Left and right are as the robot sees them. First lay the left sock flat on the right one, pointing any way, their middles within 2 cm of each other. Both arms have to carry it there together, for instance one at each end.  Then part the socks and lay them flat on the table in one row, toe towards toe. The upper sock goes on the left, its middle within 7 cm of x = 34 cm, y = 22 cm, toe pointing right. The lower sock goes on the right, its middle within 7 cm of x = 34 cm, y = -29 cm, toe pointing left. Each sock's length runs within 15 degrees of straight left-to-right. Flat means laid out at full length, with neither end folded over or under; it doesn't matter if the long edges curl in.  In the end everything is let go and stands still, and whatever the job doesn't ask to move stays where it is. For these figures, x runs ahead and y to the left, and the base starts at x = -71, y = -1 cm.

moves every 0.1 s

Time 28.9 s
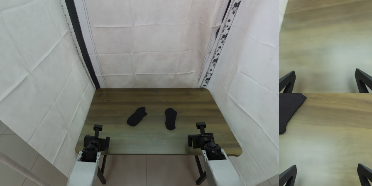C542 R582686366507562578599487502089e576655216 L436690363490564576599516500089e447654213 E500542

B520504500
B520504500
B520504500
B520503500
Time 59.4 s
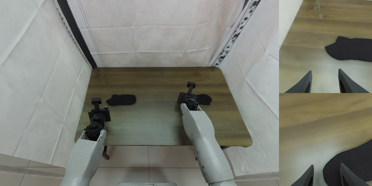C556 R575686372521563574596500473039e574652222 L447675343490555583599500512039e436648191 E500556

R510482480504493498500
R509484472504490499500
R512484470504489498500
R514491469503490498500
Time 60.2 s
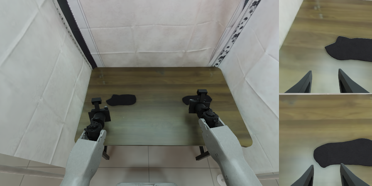C556 R581677355503556583600499497039e597649203 L447675343490555583599500512039e436648191 E500556

R506499487501495500500
R504499488500496500500
R504500489500497500500
R503500490500497501500
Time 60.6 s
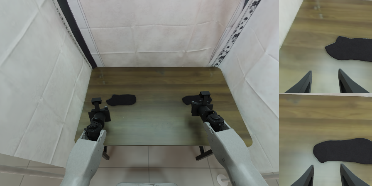C556 R582675352498554584600499503039e603647199 L447675343490555583599500512039e436648191 E500556

R503501490500497501500
R504501490500497500500e516493492
R503501492e514494494
R503501495
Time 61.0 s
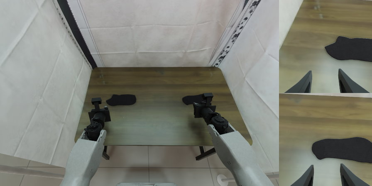C556 R584675349496554584600498506039e607645197 L447675343490555583599500512039e436648191 E500556

R499502497
R497502498
R497502498
R498501498
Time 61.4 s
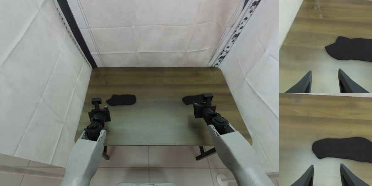C556 R584675349495554584600499506039e608644197 L447675343490555583599500512039e436648191 E500556

R499501498
hold
hold
hold
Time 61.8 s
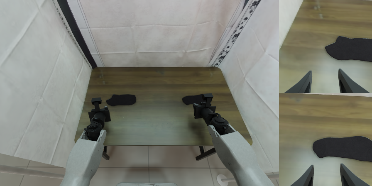C556 R584675349495554584600499506039e608644196 L447675343490555583599500512039e436648191 E500556

hold
hold
hold
hold
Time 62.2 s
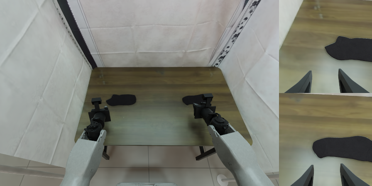C556 R584675349495554584600499506039e608644196 L447675343490555583599500512039e436648191 E500556

hold
hold
hold
hold
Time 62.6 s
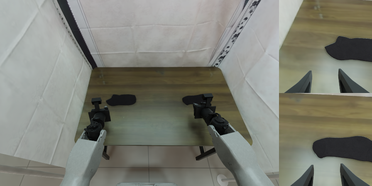C556 R584675349495554584600499506039e608644196 L447675343490555583599500512039e436648191 E500556

hold
hold
hold
